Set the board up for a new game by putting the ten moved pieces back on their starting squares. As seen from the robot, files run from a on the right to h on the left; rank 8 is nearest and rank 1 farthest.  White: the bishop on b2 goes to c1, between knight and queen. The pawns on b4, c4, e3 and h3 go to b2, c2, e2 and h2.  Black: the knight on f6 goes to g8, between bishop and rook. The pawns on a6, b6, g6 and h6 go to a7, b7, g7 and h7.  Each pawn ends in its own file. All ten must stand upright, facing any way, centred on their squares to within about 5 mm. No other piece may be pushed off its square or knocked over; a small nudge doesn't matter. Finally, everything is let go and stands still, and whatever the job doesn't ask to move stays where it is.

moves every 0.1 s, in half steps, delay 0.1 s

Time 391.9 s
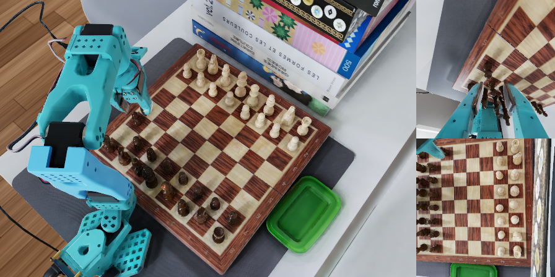C563 R471621323502600500600498492022

R500508502
R497516504
R498524502
R500528502498498500500
R500522500
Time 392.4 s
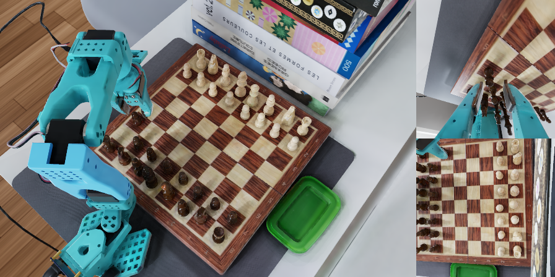C563 R471625323502600501600498493022

R500514498
R500506500500498500485
R500502500500498500485
R500502500498498500491
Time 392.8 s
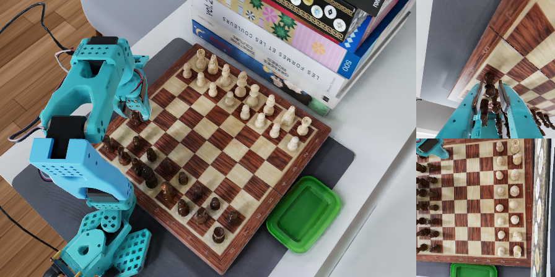C563 R471627323502600501600498493014

hold
hold
hold
R500488502502500500490
R501476504504500499490
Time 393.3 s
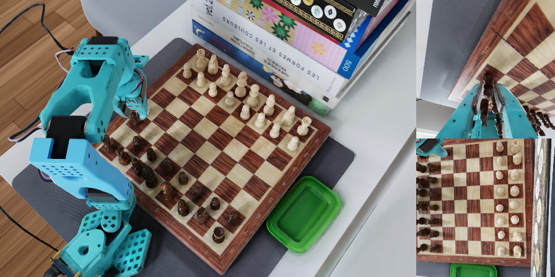C563 R471627323502600500600498493011

R490476486502494500504
R480480469500488500500
R479490468500484500500
R482498475502486500500
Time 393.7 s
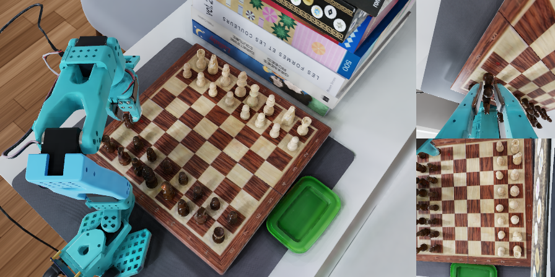C563 R468624320502600500600498498011

R490504486502492500490
R497510493
R500506500502498500504
hold
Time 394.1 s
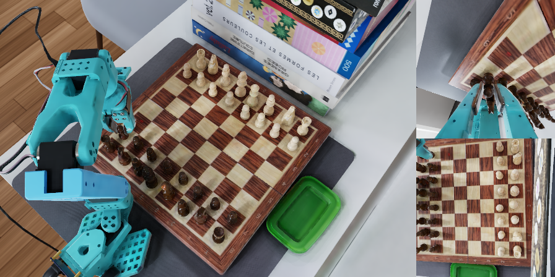C563 R467625317502600498600498503011

hold
hold
hold
R499504504
R497508504
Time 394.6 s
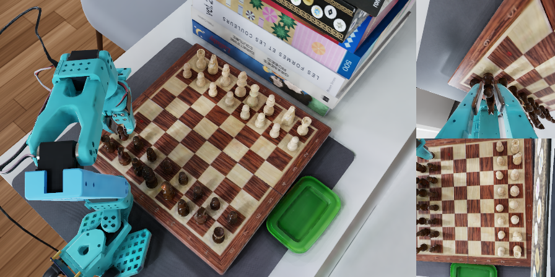C563 R467626317502600499600498503011

R498508500498500500490
R498506500
R500504500500502500504
R500504498
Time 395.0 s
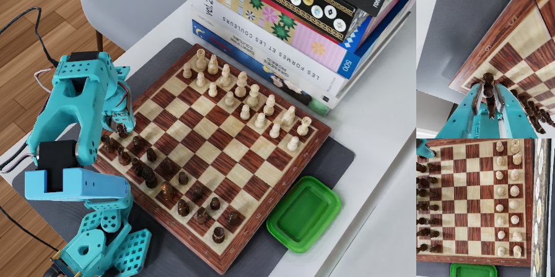C563 R466626318502600501600498504011

R501504496498500500514
R500502498498500500505
hold
hold
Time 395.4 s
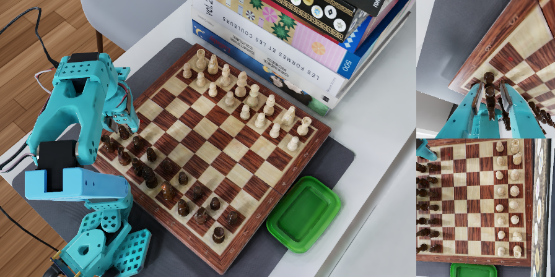C563 R466627318502600501600498504018

hold
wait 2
R498484502504500501500
R495468505508498499500
R507444505522504501517
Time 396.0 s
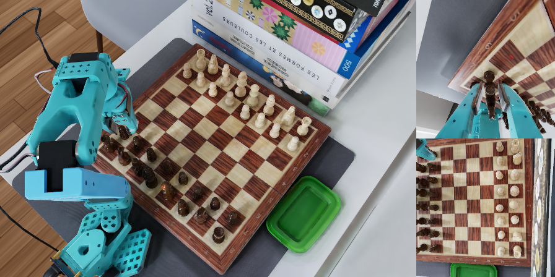C563 R466626317502600499600498505016

R518424503538514502517
R544430492542534500511
R563442483543548498500
R576456481543556494500
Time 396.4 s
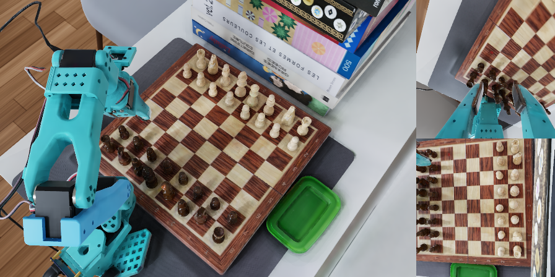C563 R472613317504597523599499489032

R580468482544560489500
R569482482536552489500
R557488484530542488500
R538494490520528491500
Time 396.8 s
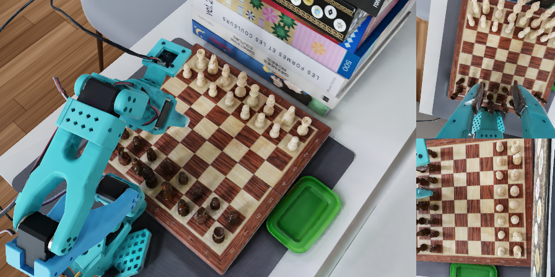C563 R486608314523587544588501452032

R523496493511518494500
R510496498507508497500
R506496499
R504496499
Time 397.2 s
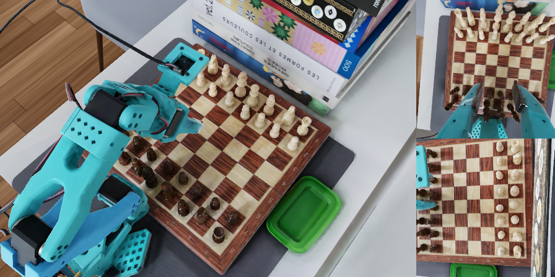C563 R490607313530584546583501444032

R502496498
R502496498
R502496498
hold
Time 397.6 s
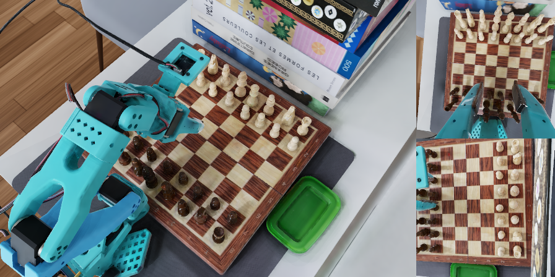C563 R491607313530583547583501444032

hold
hold
hold
hold
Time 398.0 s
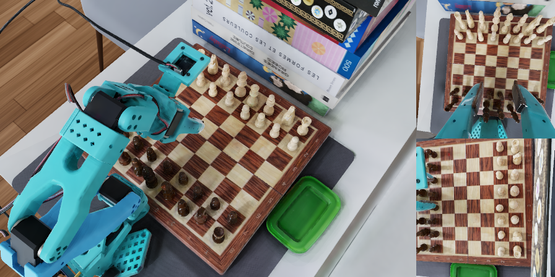C563 R491607313531583547583502444032

hold
hold
hold
hold
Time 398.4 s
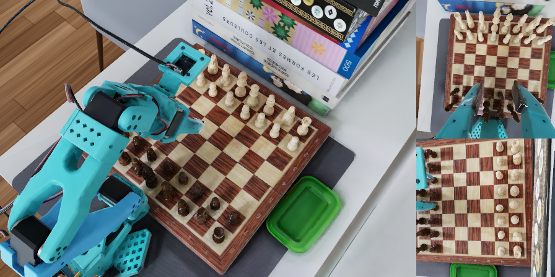C563 R491607313531583547582502443032

hold
hold
hold
hold
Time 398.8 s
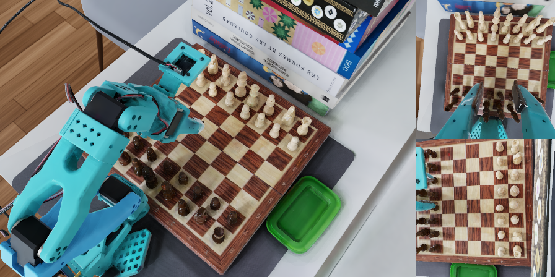C563 R491607313531583547582502443032

done
